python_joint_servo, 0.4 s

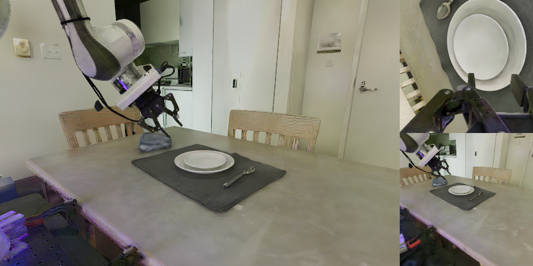R joints 52 11 -35 -142 -81 153 40, 510 93 134, 50 -40 -77, -60 48 -64, 48. Camera 30 -423 296, 74 63 -24, 65 -76 0
arm.servo_j([0.910, 0.198, -0.607, -2.482, -1.408, 2.676, 0.703])
arm.gripper.move(0.048)

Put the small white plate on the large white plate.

arm.servo_j([0.917, 0.063, -0.597, -2.547, -1.323, 2.612, 0.589])
arm.gripper.move(0.088)
